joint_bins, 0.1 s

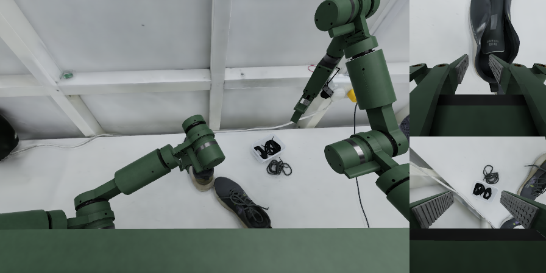R joints 166 -99 71 54 21 -127 -24, 582 -340 267, 0 0 -100, -77 64 0, 85. L joints -113 -121 151 -71 4 106 -81, 458 39 88, 15 5 -99, 30 -95 0, 43. Torso joints 228. Base. Head 0 55. Camera 115 -1 787, 58 0 -82, 0 -100 0

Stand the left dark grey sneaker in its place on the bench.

128 128 128 128 128 128 128 255 129 129 128 130 128 125 128 134 128 128 128 128 128 128
